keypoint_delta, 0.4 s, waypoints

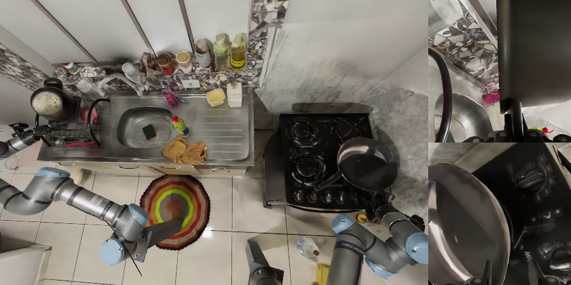R 600 961 15, 16 85 50, -37 52 -77, 40. L -1012 941 424, 81 13 58, 34 -90 -27, 9. Camera 1118, -10 95 29, 99 10 0

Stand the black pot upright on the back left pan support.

R500500500498503497502498503 L530410465482509521492497508
